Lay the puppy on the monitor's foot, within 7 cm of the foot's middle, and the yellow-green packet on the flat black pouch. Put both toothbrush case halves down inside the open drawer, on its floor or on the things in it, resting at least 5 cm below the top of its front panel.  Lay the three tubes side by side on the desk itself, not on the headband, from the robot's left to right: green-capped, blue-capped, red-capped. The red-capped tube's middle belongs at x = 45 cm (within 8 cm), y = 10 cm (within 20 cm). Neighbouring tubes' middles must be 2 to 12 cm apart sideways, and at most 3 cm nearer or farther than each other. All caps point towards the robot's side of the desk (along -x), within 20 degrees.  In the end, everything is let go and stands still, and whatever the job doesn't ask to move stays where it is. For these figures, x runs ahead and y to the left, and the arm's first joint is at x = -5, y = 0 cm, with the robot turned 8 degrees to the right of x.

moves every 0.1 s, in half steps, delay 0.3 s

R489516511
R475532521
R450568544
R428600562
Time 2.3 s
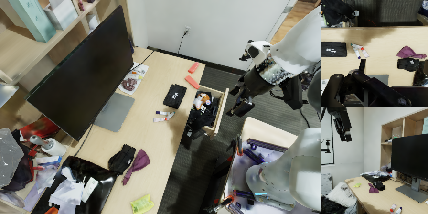C559 R559626326474596502465493407088e672578254

R414626574
R407638581
R403642587
R402640589
R400640589497510496500
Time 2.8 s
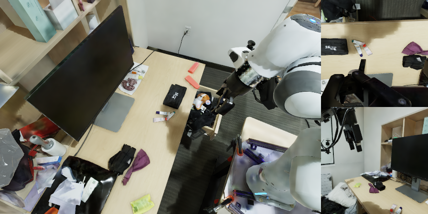C559 R549638334472596503463492407088e663570260

R398636588491524495500
R398636590485556494494
R398636594479582491494
R403632587475608489490
R407624581471622486494
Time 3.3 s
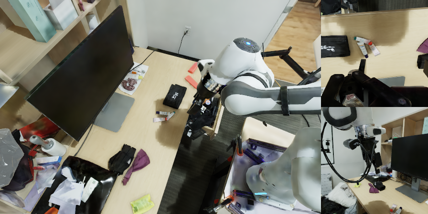C559 R533664348473596502457490410087e637557278

R415610570473632487491
R422598561473636489495
R429588552477638489491
R436580547479640491495
R443572541481642490491
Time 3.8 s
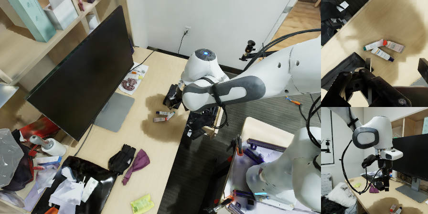C559 R519686361481598501409483462072e603558292

R449566540483642490495
R455562537483642488489
R460558533485642488494
R462554532487640488490
R462552528489638489500
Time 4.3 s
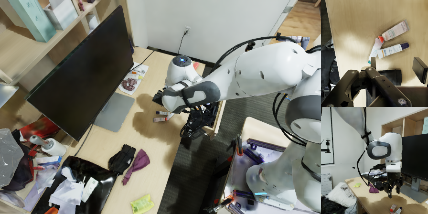C559 R509701368489599501413490549060e582567299

R467546524493624489493
R471538521495608489500
R478528515497582492500
R482518512497562494500
R489506507497538496500
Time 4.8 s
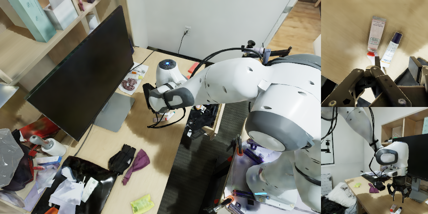C559 R504711373497600501479499598047e568576299

R494498503498522498500
R496494501498512500500
R496492498498508500500
R499492496496506500500
R499492494
